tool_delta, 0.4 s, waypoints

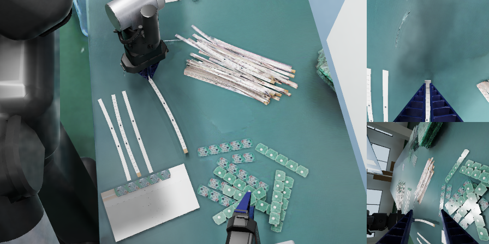R 141 964 273, 31 34 89, 22 89 -41, 45. L -94 1102 665, 0 100 0, 85 -1 52, 8. Camera 1138, 0 90 43, 100 0 0

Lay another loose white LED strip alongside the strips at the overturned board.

R500500500500500500501 L503455514501500510492
